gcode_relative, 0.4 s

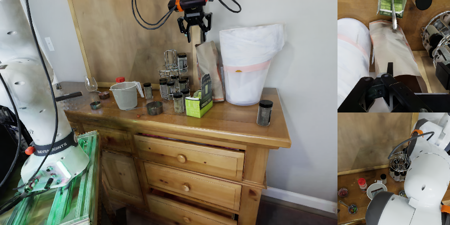R 609 145 305, 19 20 -96, -71 70 1, 64. Camera 238 -591 373, 24 86 -44, 94 -32 -11

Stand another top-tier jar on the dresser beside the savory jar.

G91 G1 X-4.3 Y55.6 Z12.1 A-0.1 B-0.1 C0.0 S63.4
